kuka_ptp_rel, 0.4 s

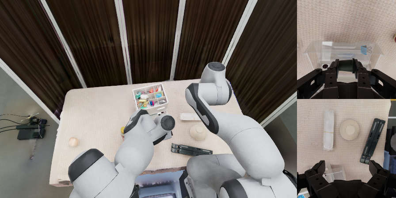R joints -1 -41 -1 -153 0 111 45, 328 -256 322, 0 2 -100, -100 2 0, 85. L joints 5 -25 -57 -162 7 160 65, 318 -23 173, 43 9 -90, -20 98 0, 28. Camera -166 43 1182, 56 -2 -83, -7 -100 -3

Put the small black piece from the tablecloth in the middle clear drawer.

L: PTP_REL {A1 8.92, A2 1.56, A3 -5.98, A4 1.13, A5 4.65, A6 2.85, A7 -2.13}
L: GRIP(0.4)
